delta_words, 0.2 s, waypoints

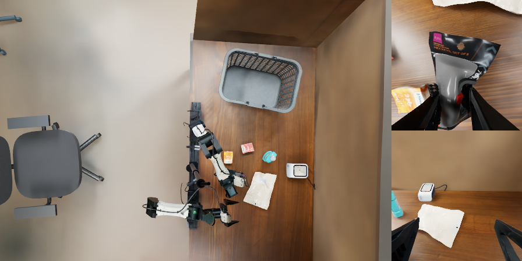R 291 1824 -442, 100 6 4, 4 3 -100, 104. L 281 1936 -247, 36 93 1, -23 10 -97, 39. Camera 2009, 3 100 2, 100 -3 0

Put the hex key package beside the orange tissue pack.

R right 0 L left 3 down 16 near 11 tipnear 1 ccw 1 tipright 4 close 39
